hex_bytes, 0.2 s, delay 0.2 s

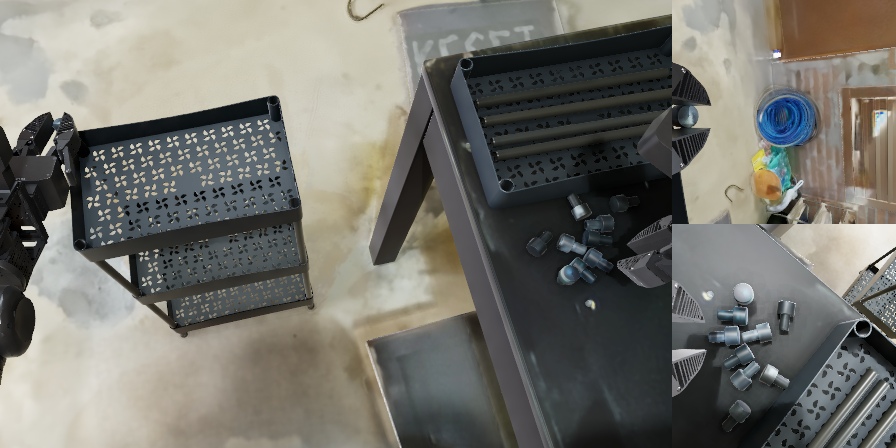R 330 661 209, -22 97 7, 60 7 80, 23. L -386 778 439, 0 38 92, 100 0 0, 19. Camera 1467, 0 94 35, 100 0 0

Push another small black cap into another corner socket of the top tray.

82977880F6DC7D5868C85805800801800800800FFF
